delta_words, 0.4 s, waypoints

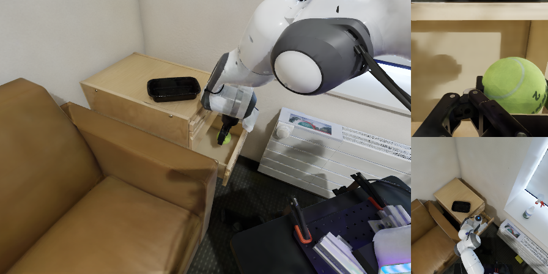R 124 657 649, -11 99 2, -40 -3 -91, 65. Camera 504, 5 71 71, 100 -6 0

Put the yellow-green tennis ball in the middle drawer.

R right 1 down 78 away 8 tipaway 2 tipleft 1 close 40
